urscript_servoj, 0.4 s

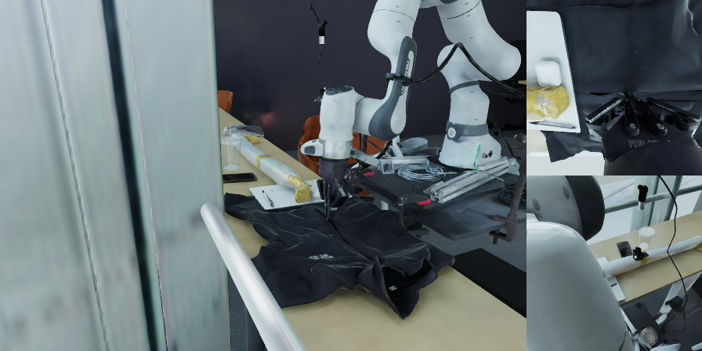R joints 7 35 3 -122 -6 159 14, 551 109 51, 1 2 -100, -1 100 2, 8. Camera 1060 985 534, -31 -88 -35, -94 33 0
servoj([0.1243, 0.6074, 0.0530, -2.1328, -0.1102, 2.7757, 0.2511])
rq_move(233)

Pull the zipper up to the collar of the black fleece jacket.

servoj([0.2679, 0.6704, 0.0414, -2.0283, -0.1161, 2.7240, 0.3925])
rq_move(255)
